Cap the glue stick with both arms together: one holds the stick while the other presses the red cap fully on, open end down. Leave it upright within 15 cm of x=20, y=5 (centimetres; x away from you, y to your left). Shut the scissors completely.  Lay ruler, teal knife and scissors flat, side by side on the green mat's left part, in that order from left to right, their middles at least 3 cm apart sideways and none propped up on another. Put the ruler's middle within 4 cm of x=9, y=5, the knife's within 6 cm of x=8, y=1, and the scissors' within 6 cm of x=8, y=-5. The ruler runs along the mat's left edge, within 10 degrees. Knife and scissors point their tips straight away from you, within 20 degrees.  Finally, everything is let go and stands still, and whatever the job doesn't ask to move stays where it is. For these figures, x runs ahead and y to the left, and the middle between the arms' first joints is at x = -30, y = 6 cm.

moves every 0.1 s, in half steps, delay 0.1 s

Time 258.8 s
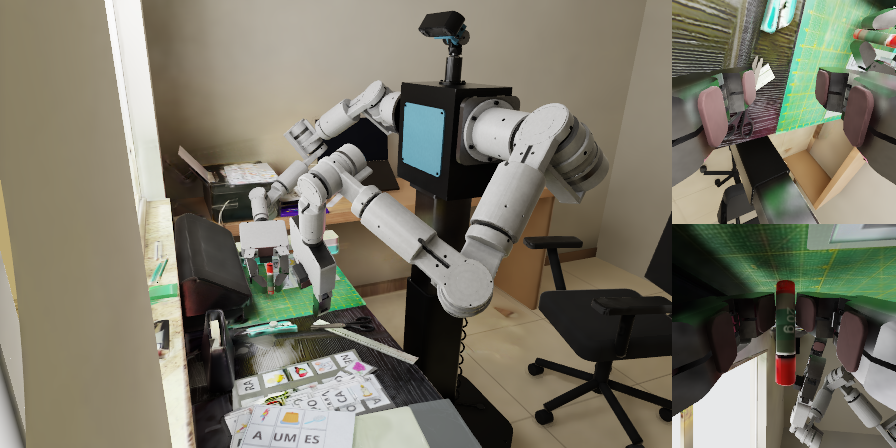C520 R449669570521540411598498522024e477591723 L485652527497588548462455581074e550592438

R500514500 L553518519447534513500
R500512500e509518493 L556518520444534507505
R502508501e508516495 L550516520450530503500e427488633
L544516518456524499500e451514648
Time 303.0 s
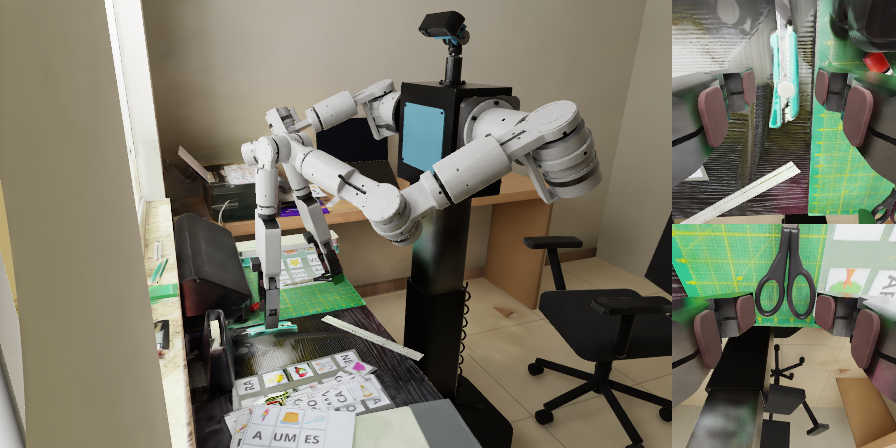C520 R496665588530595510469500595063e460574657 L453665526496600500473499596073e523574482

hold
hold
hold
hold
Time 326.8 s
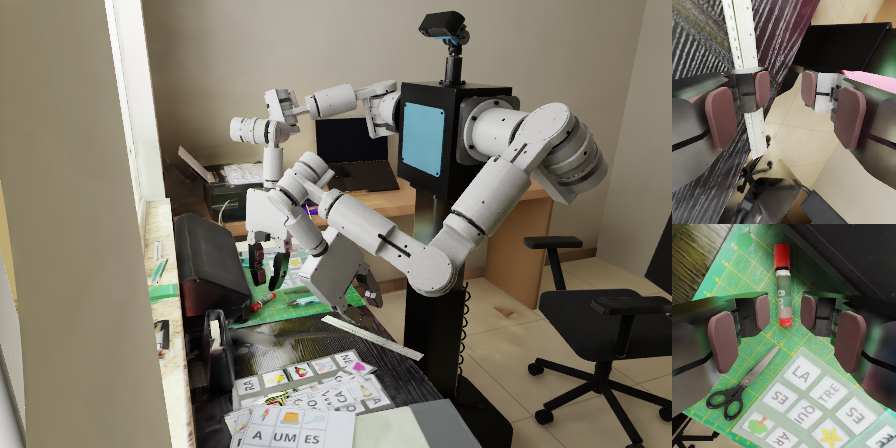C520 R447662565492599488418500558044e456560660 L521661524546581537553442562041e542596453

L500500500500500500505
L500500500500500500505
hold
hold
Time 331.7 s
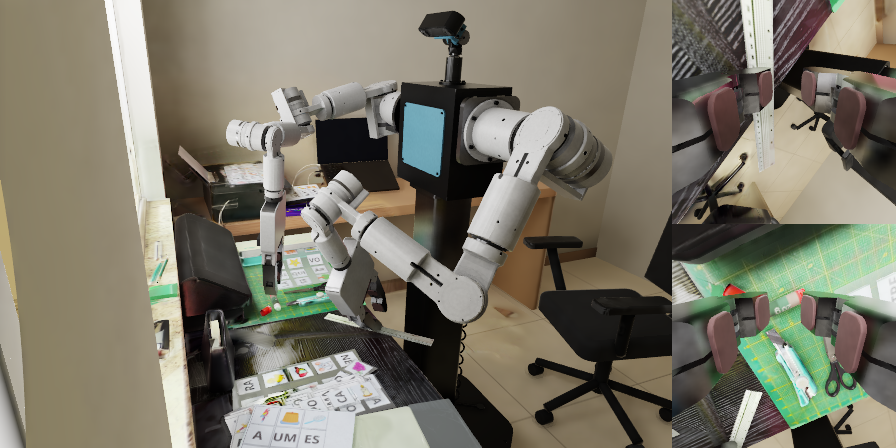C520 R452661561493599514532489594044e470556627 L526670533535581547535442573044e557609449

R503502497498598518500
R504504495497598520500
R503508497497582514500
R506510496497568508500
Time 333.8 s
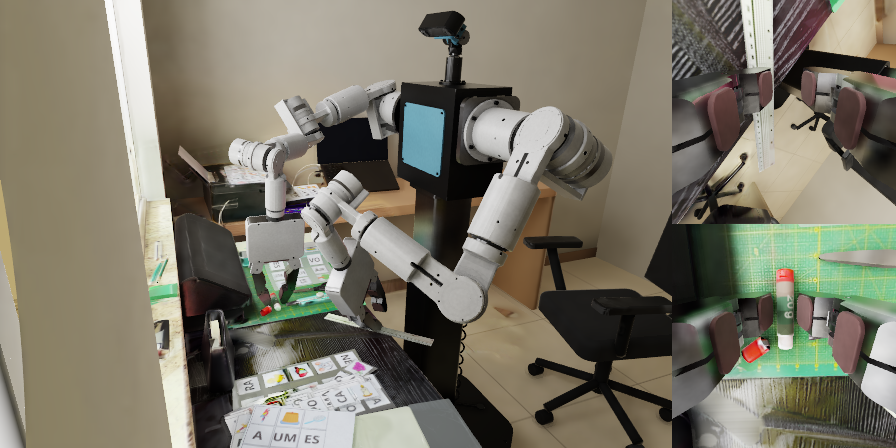C520 R453672562493598519596501527036e476561621 L526670533535581547535442573044e557609449

R500502500500500500481
R500502500500500500481
hold
hold
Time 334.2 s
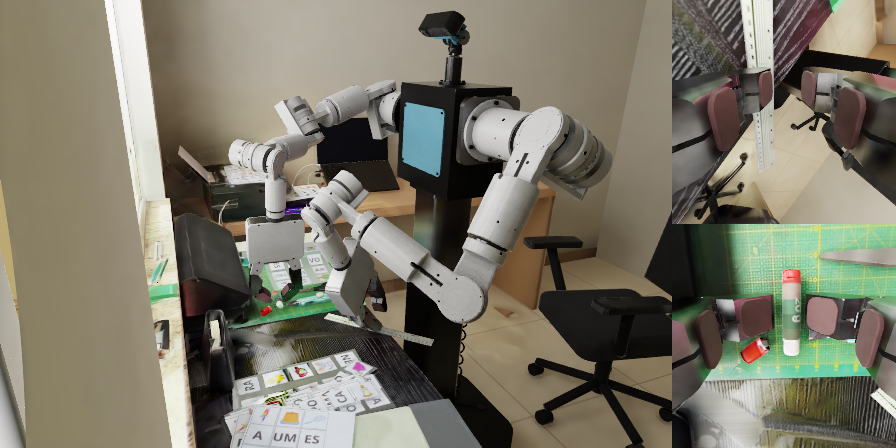C520 R453673562493598519596501527018e476561621 L526670533535581547535442573044e557609449

hold
hold
R500500500500500500507
hold
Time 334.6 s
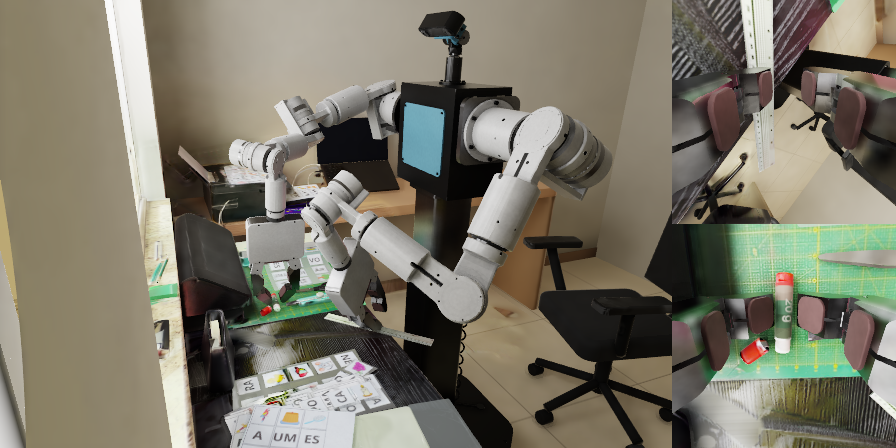C520 R453672562493598519596501527017e476561621 L526670533535581547535442573044e557609449

hold
hold
R499488502
R499476502
R497470503
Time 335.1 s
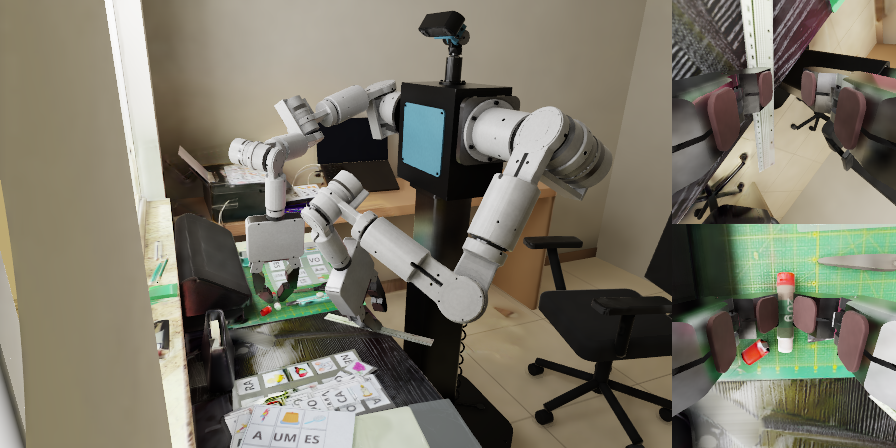C520 R452670563493598520596501527017e476560621 L526670533535581547535442573044e557609449

R497470503
R497484501
R498496499
hold
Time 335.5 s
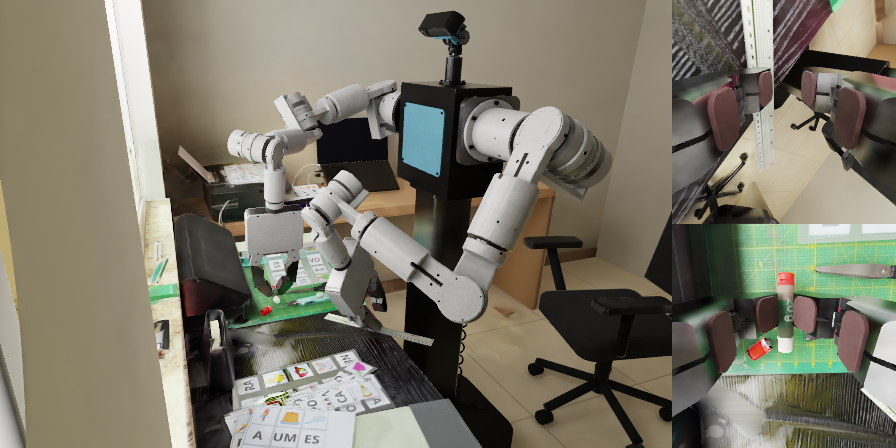C520 R452666563493598520596501527017e474559623 L526670533535581547535442573044e557609449

hold
R500498500494500498500
R500498500489502496500
R495498502475504493500
R495496502463504491500
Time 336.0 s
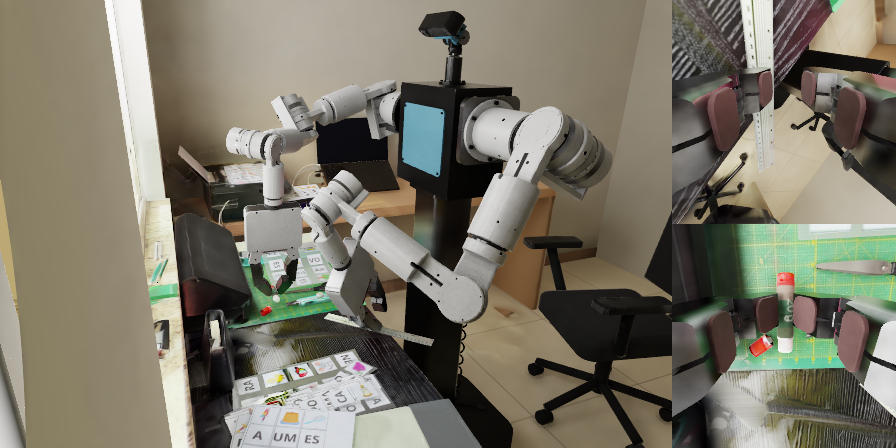C520 R453665562497600509597501526017e469564634 L526670533535581547535442573044e557609449

R490496511455504488500
R492496510452504485500
R490498516452508487500
R488498515453510489500
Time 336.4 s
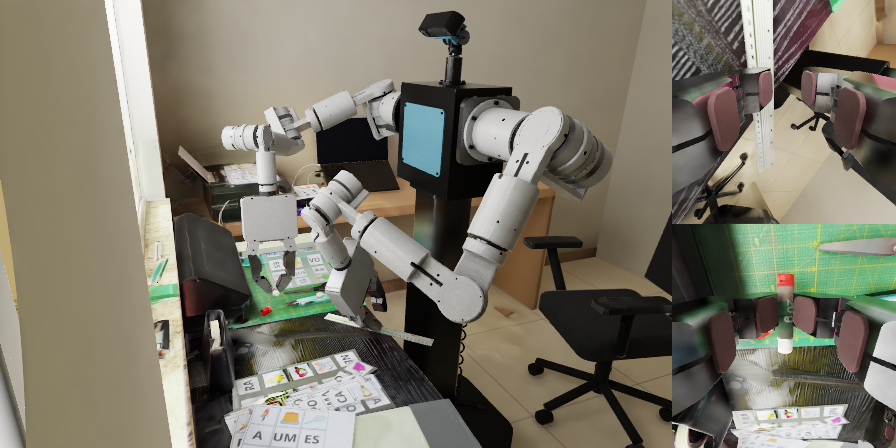C520 R452664561506596473597500523017e461577668 L526670533535581547535442573044e557609449

R491498520451510489500
R491498520451510489500
R492502523453510489500
R494504523453510487500
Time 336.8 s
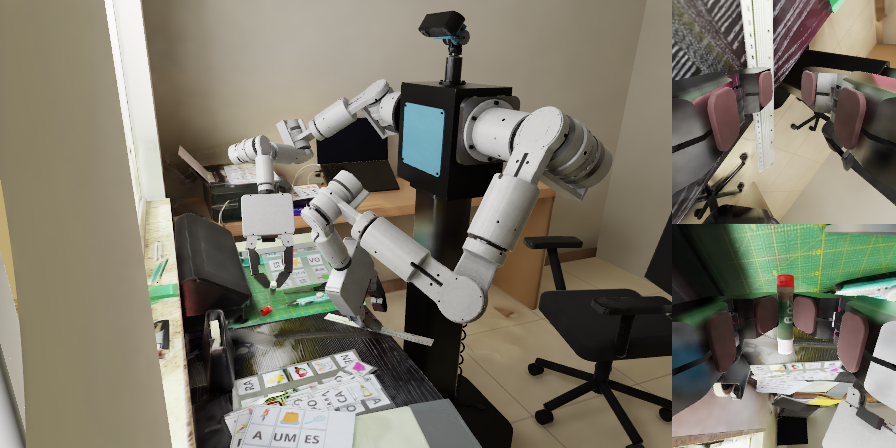C520 R451662562510578439599500517017e470592703 L526670533535581547535442573044e557609449

R496508524453510489500
R494510523452512491500
R498514523452510491500
R506518524453510489500
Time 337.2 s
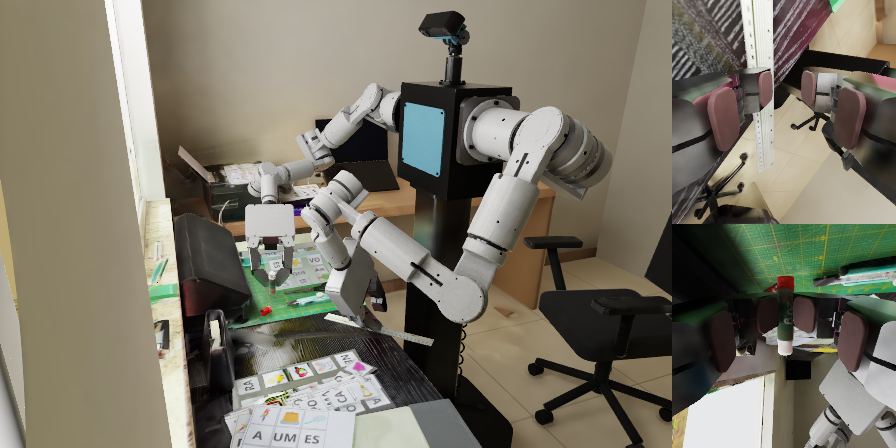C520 R451660564511549414599501512017e490606721 L526670533535581547535442573044e557609449

R500516517457510491500
R502514511460508492500
R501522509479506494500
R501524503493502495500
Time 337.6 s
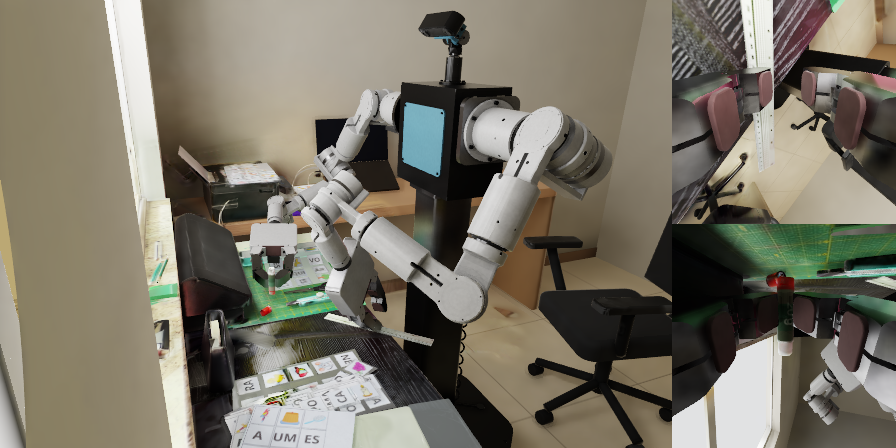C520 R451664567507524403600498507017e506618721 L526670533535581547535442573044e557609449

R500512500
R498504499
hold
hold
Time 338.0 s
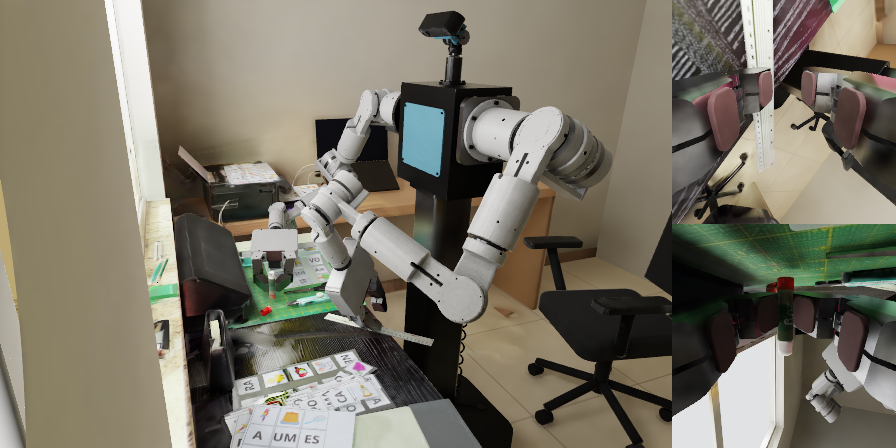C520 R450665568507524403600498507017e508620719 L526670533535581547535442573044e557609449

hold
R500506500
R500512500
R500514500
R500514500502502501500
R500508500
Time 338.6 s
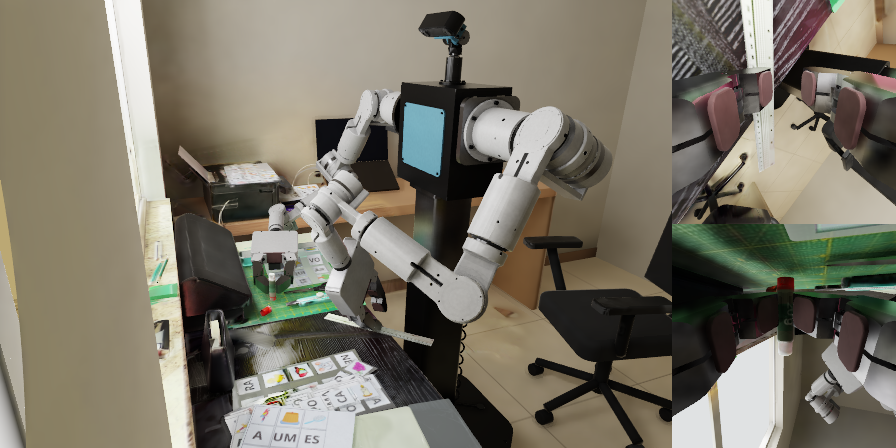C520 R450667568506524403600498506017e508620719 L526670533535581547535442573044e557609449

hold
R500500500500500500530
R500500500500500500530
R500500500501500498509
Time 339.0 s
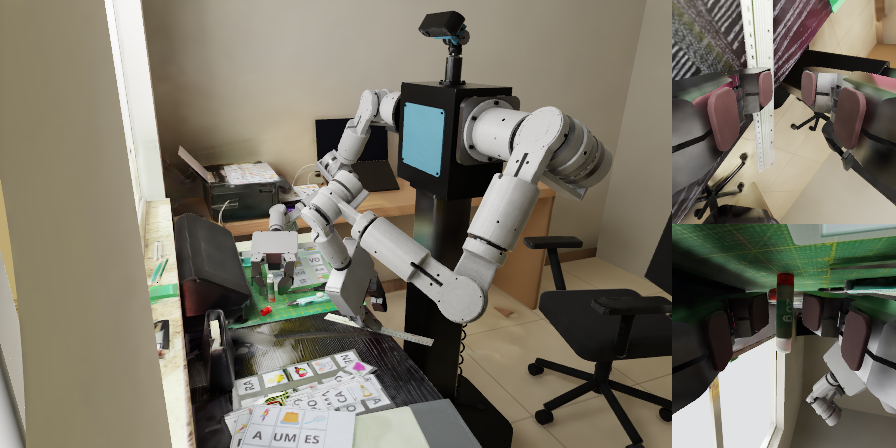C520 R450667567506524403600499506047e509620719 L526670533535581547535442573044e557609449

hold
hold
hold
hold
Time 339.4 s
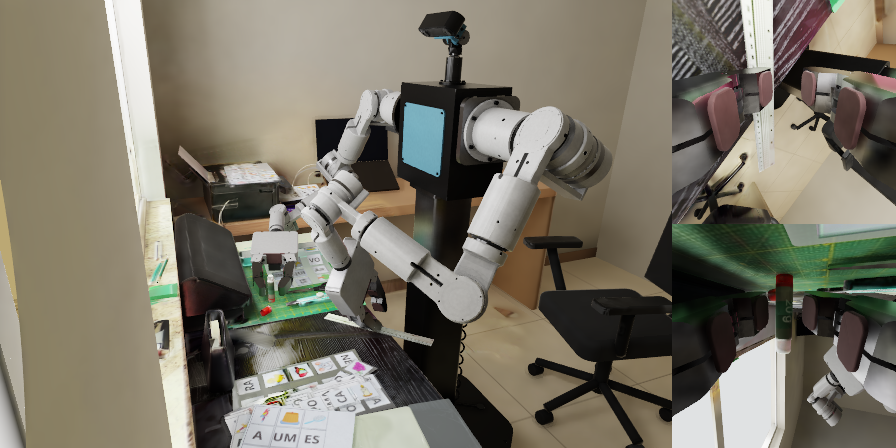C520 R450667567506524403600498506047e508620719 L526670533535581547535442573044e557609449

hold
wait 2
R501500498504500499500
R501502496510500502500
R501506492518498502500
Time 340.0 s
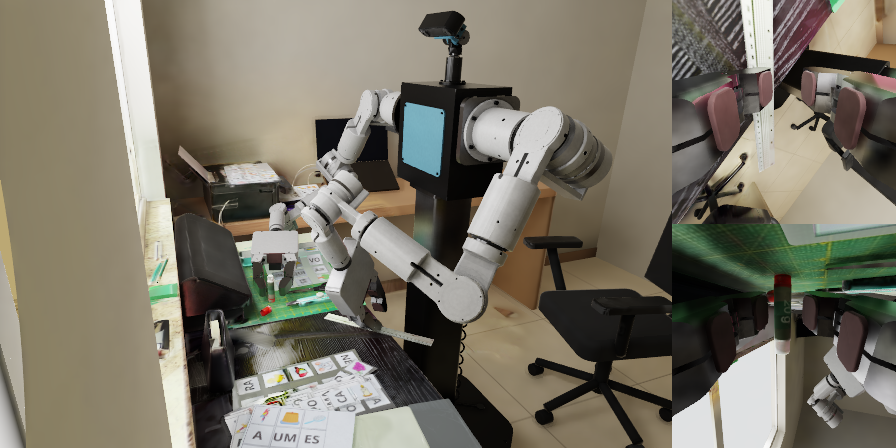C520 R450668567506527404600498506046e506618720 L526670533535581547535442573044e557609449

R500510489526500499500
R497508490521500501500
R499510491514498503500
R500506494508500501500
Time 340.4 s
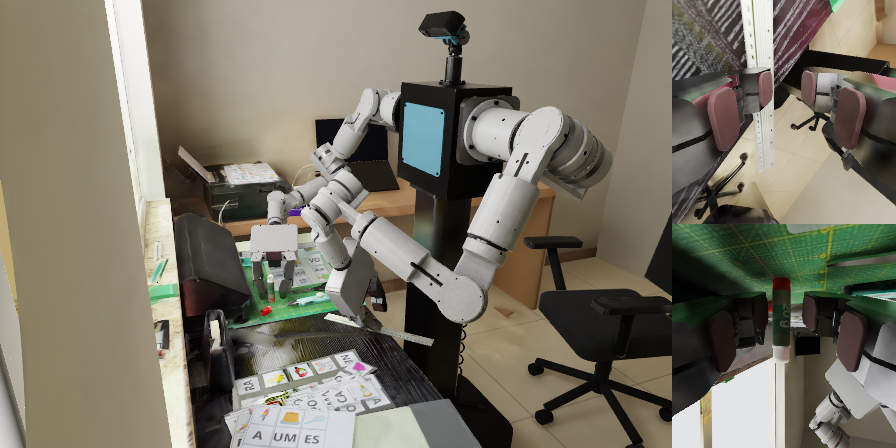C520 R451670565507541409600497506046e501614723 L526670533535581547535442573044e557609449

hold
R500498500500500500478
R500500500500500500478
hold
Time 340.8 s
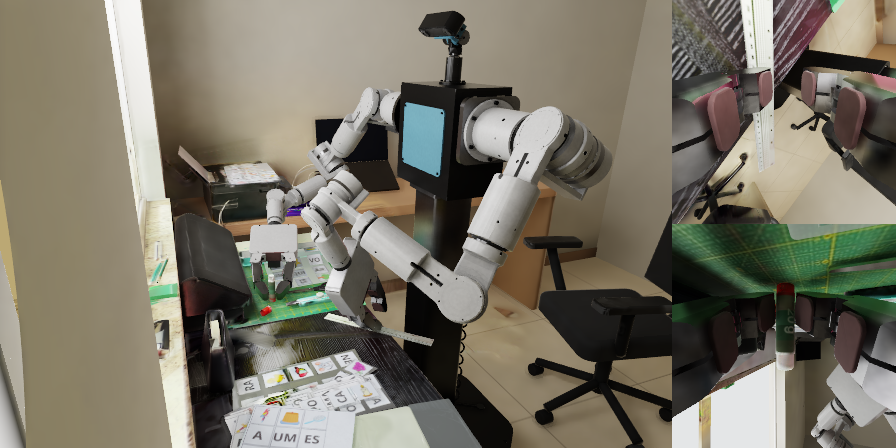C520 R450670565507542410600497506023e499613723 L526670533535581547535442573044e557609449

hold
hold
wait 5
R500488500 L500486500
R500478500 L500470500
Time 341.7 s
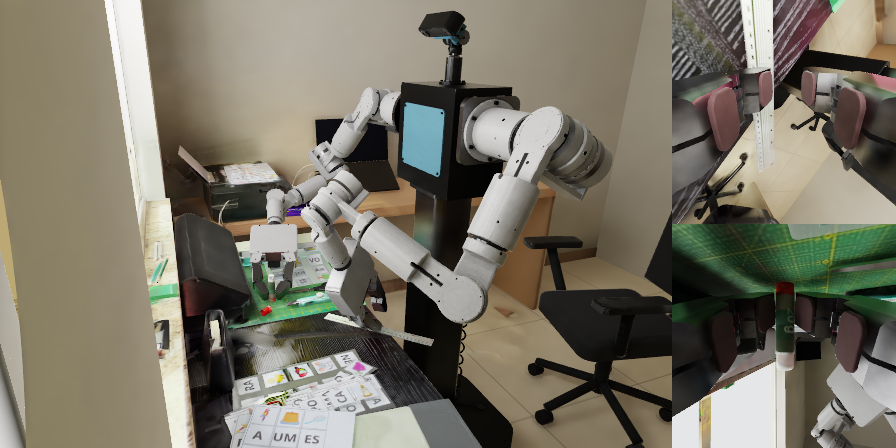C520 R451670565507542410600496506024e499612723 L526669532535581547535442574045e556608449

R499456515499496502500 L483452500502508507500
R499438527500492500500 L470440500503514514500
R496432558502486501500 L431454503504532536500
R496434582501478503500 L396474505504550554500
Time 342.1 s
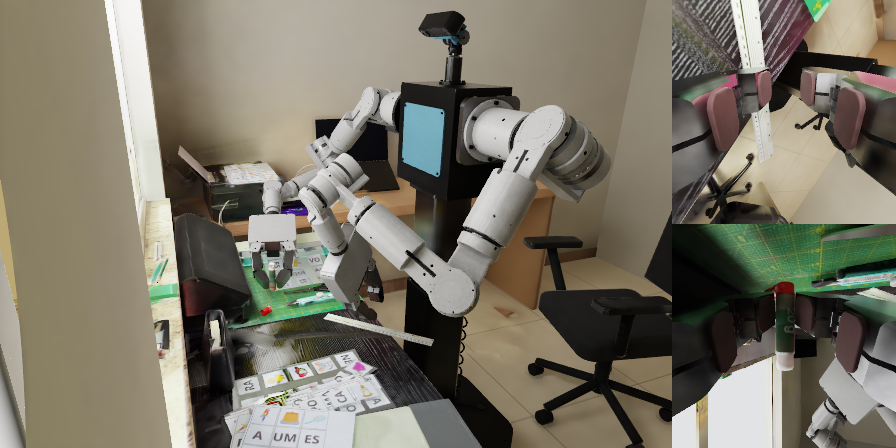C520 R452658571513543411599496513024e495606727 L519659532530584545552446567044e550603450

R492440580499480502500 L383476507500558558500
R491450565500484500500 L385476507499560555500
R494466545500488500500 L383480511493560555500
R493478525499494502500 L385484514489562554500
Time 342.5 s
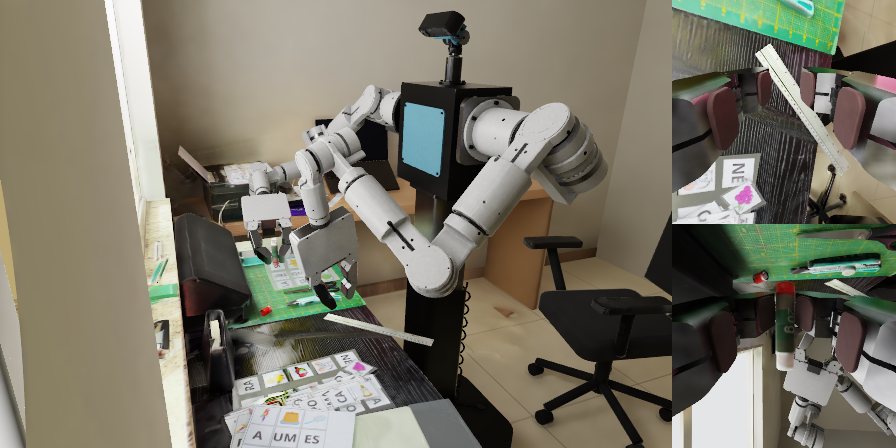C520 R450647585524543413597497525024e489599731 L493655534509593535592479533044e539592454

R496492511e493484508 L398490518484566545500
R499498504e496488505 L401496520478568539500
L410502527475572534500e453456577
L413506528472572530500e460464588
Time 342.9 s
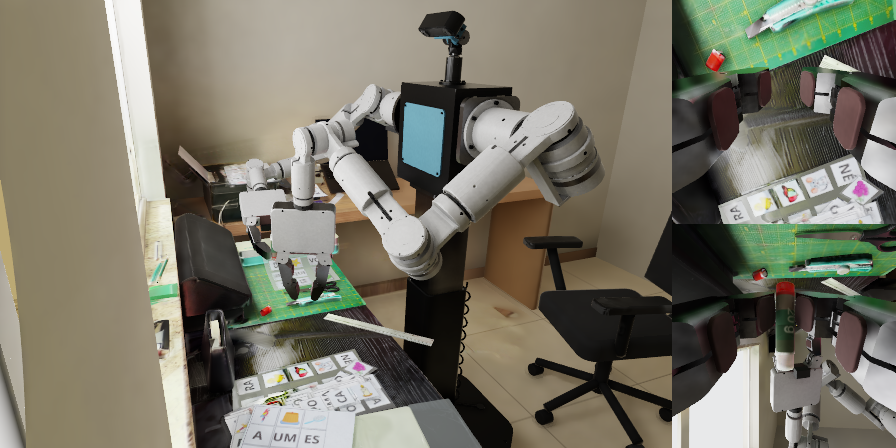C520 R451646587525542413596497527024e488597732 L471654538493598520597511480044e530581464

L415510535470572525500
L412512536465574521500
L423514532468562518500e480468601
L432518529472554513500e493490597
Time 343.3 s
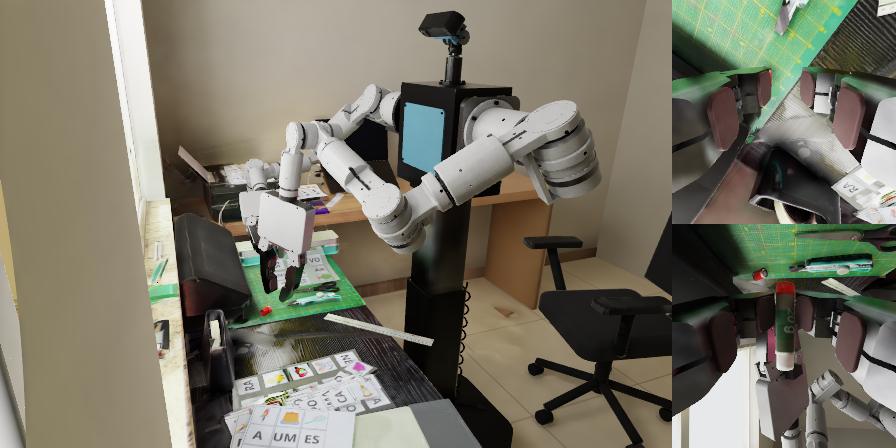C520 R451646587525542413596497527024e488596732 L453657544482598502570514430044e523573481

L465530526485528505500
L486530516497504501500
L496518505
L498506499e505516515
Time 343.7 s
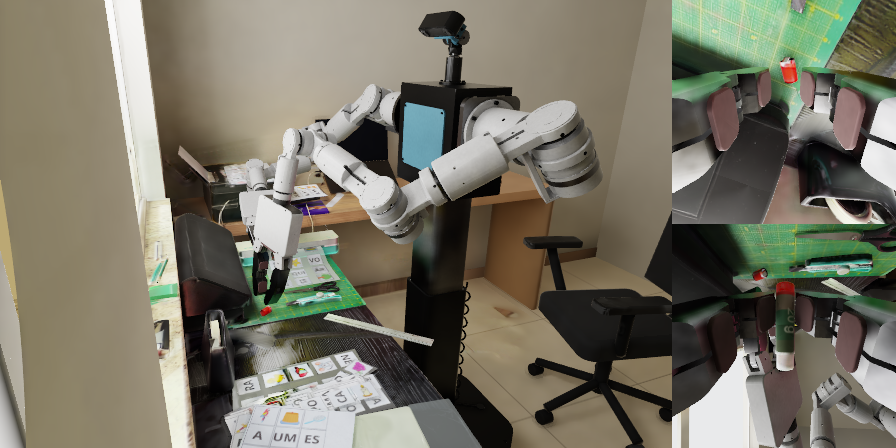C520 R451646587525542413596497527024e488596732 L448663547481598497562510422045e523573491

Le506514513
L505502504
hold
hold
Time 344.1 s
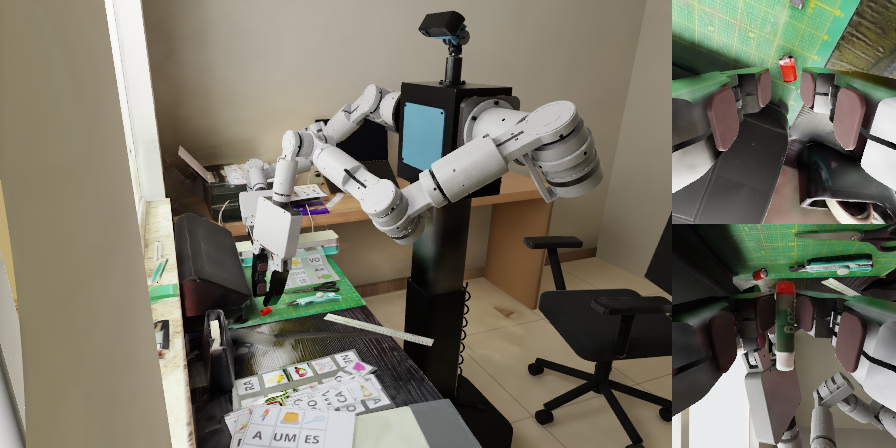C520 R451646587525542413596497527024e488596732 L448663547480598497562511422044e523575493

hold
hold
L499514502
L501528503
L504532501
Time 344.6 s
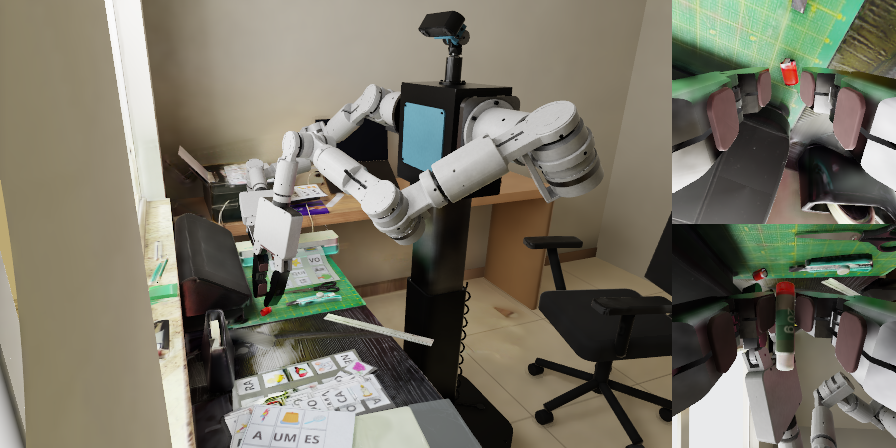C520 R451646587525542413596497527024e488596732 L448665548480598498561511422044e524577493

L504532501e514530516
L500524500e512526515
L504518506
L502512501500502500490
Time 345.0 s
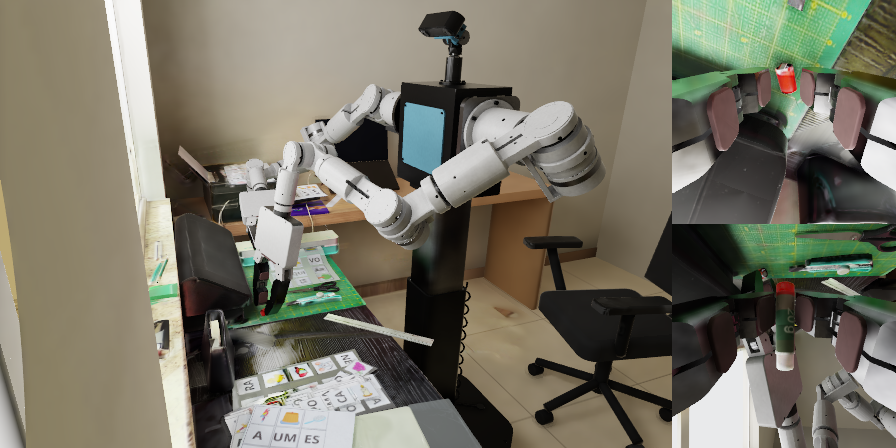C520 R451646587525542413596497527024e488596732 L448670548480598498561511422044e526581494

L501508498498502499490
L502504501498508499500
L500502500498516499506
L500502500496530499500
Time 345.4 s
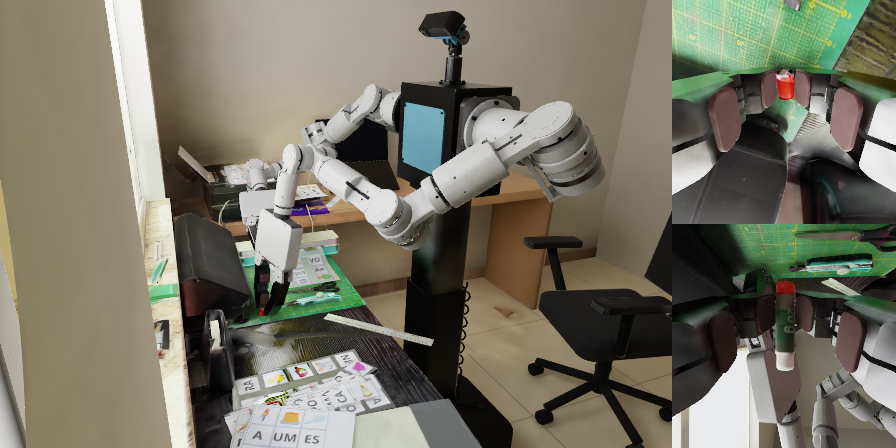C520 R451646587525542413596497527024e488596732 L448672548480598498556509418035e526581494

L501502498494542498500e506514500
L501502496494546498500e508516501
L508504501495546496500
L505502498494546498506
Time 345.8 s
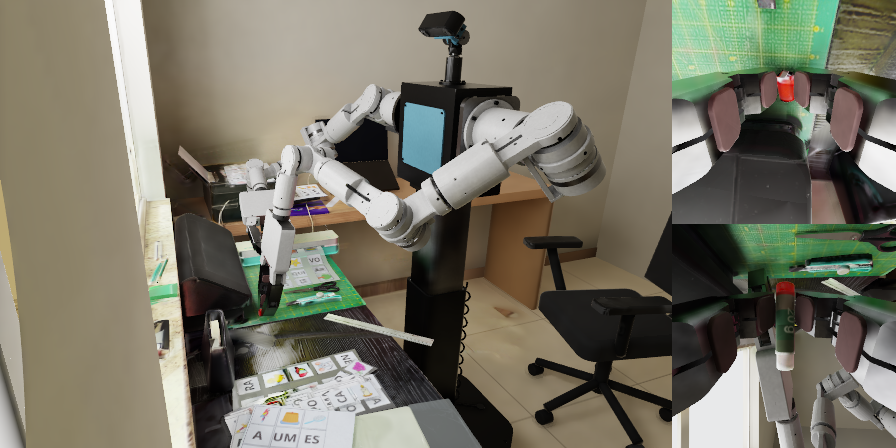C520 R451646587525542413596497527024e488596732 L449672548482598501525505403034e526582493

L501500496494548500500
L502500494494546500500e506514496
L501498496496546501500e509518499
L505502504498534499500
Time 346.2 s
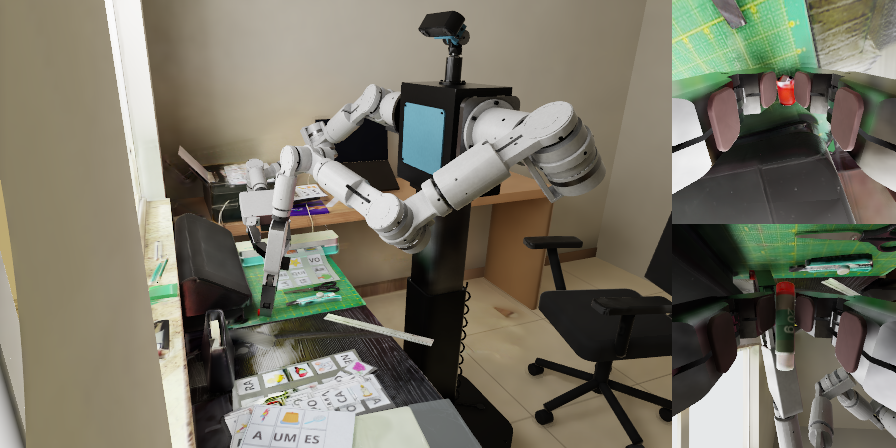C520 R451646587525542413596497527024e488596732 L449672547482598502488500401025e526583491

L502500501500520500508
L501500498500510500500
L499502496e504508506
Le503508510
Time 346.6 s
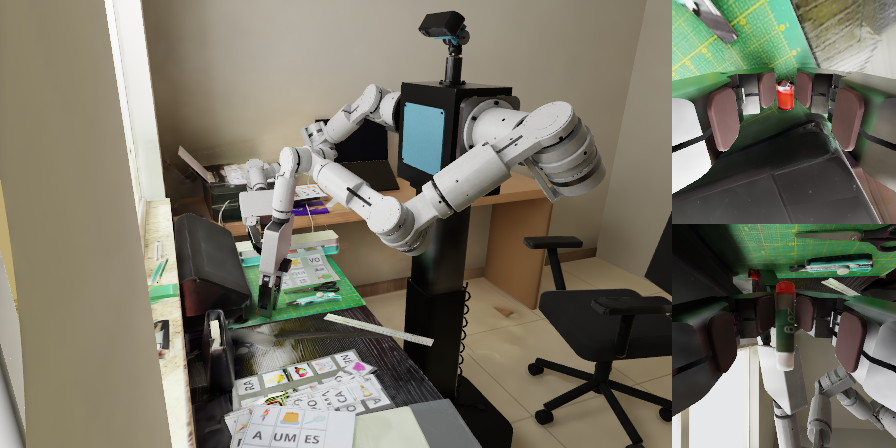C520 R451646587525542413596497527024e488596732 L449672546483598503479500402026e527584490

L503500503500500500506
L502500501500500500506
hold
hold
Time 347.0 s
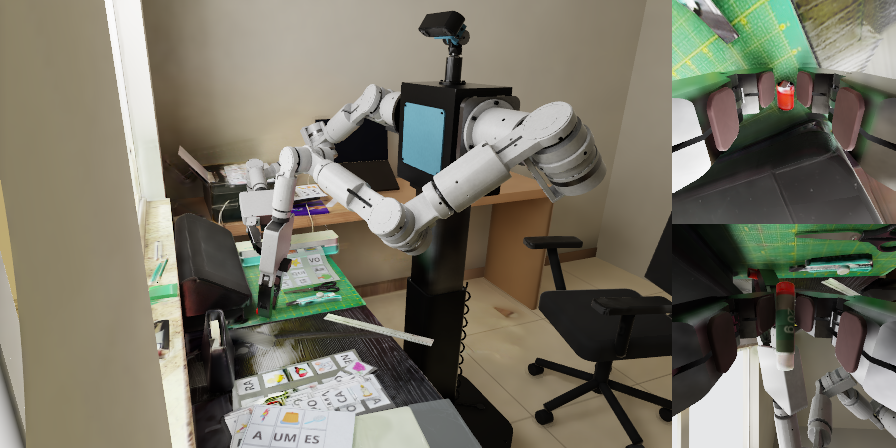C520 R451646587525542413596497527024e488596732 L449672547483598503479500402028e527584490

hold
L500500500500500500508
hold
hold
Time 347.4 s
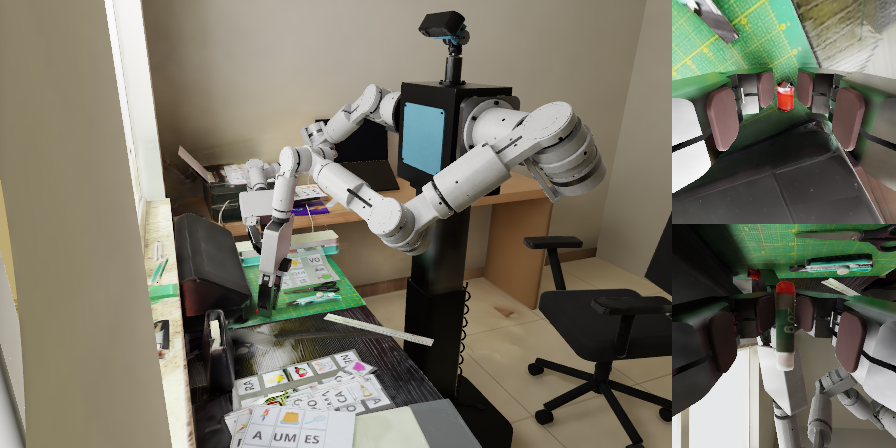C520 R451646587525542413596497527024e488596732 L449672547483598504479500402031e527584490

hold
L500500500500500500506
L500500500500500500507
hold
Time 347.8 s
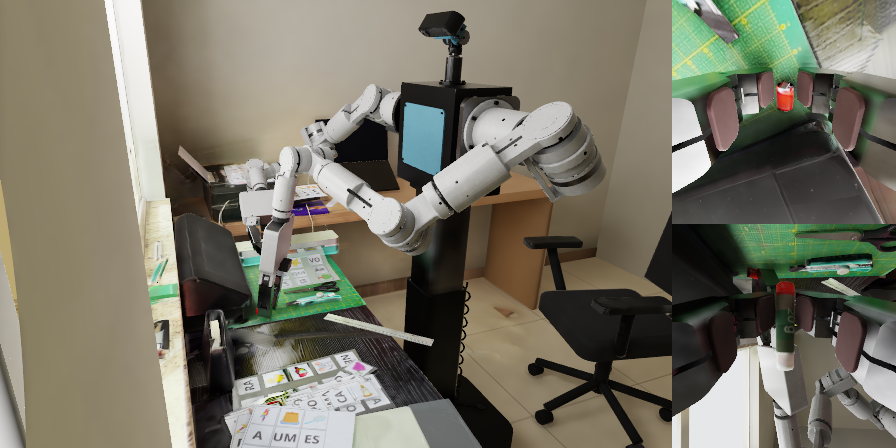C520 R451646587525542413596497527024e488596732 L449672547483598504479500402034e527584490

hold
hold
L500500500500500500507
hold
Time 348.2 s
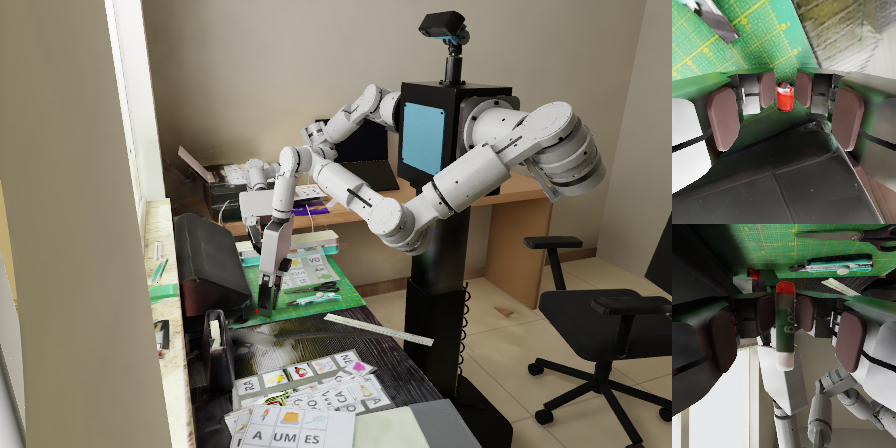C520 R451646587525542413596497527024e488596732 L449672547483598504479500402035e527584490

hold
hold
L500500500500500500506
hold
